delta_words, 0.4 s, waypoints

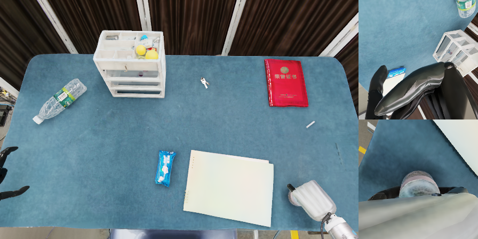R 413 831 35, 6 100 7, -55 -2 84, 57, tips -3 86 125, -14 132 142, -18 79 85, -37 77 79, -49 76 65. L -437 647 98, 53 69 50, -18 -49 86, 102, tips 18 68 139, 24 157 142, 28 79 84, 40 79 69, 58 77 63. Camera 862, 0 93 36, 100 0 0

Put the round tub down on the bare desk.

R right 4 down 9 near 2 tipaway 0 close 12t500500500
